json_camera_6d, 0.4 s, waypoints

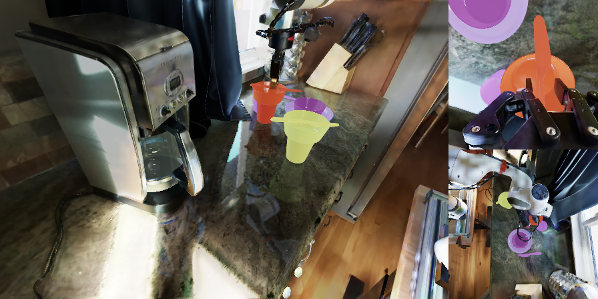R 172 -226 741, -1 80 60, -32 57 -76, 38. Camera 420, 2 -79 -61
{"arm": {"position": [0.172, -0.226, 0.741], "rotation": [0.948, 0.201, -0.246, -0.318, 0.569, -0.759], "gripper": 0.038}}

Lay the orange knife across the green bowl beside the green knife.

{"arm": {"position": [0.171, -0.225, 0.744], "rotation": [0.952, 0.202, -0.229, -0.304, 0.575, -0.760], "gripper": 0.000}}
